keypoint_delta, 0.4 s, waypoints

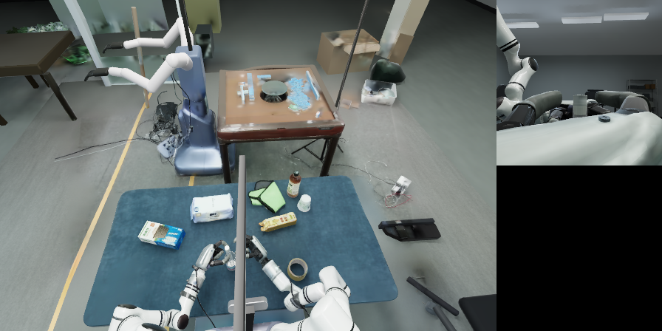R -74 1030 432, -85 -50 -16, -17 -2 99, 38, tips -4 97 126, -12 131 143, -19 82 91, -37 86 78, -52 84 64. L -107 1082 427, 96 21 19, -19 2 98, 19, tips -30 95 113, -26 114 152, -7 82 92, 3 93 75, 22 92 73. Camera 1246, -2 75 66, 100 2 0

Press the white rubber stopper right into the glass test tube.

R546490498501500494499500506i500500500 L481523498510462482502462518t500500501i500499500
